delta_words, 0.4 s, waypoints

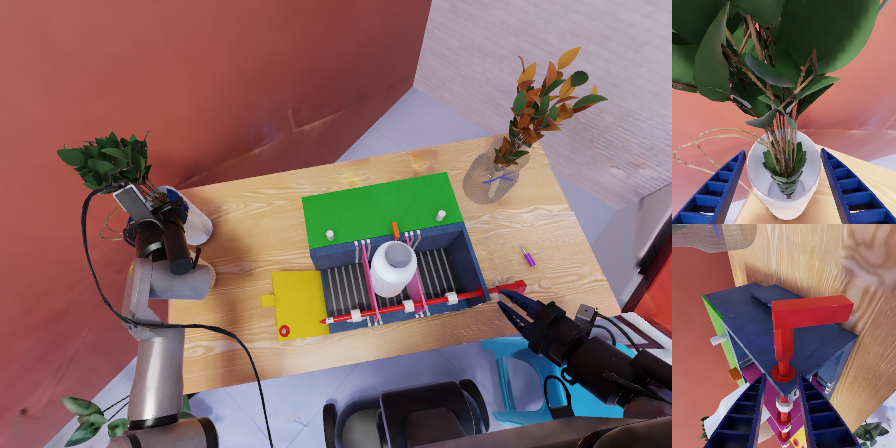R 330 732 102, -44 58 69, 10 79 -60, 31. L -456 652 320, -50 42 76, 83 0 55, 74. Camera 895, -5 93 37, 100 5 0

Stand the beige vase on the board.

R tipaway 0 open 1 L right 11 up 11 near 17 tipaway 0 open 1
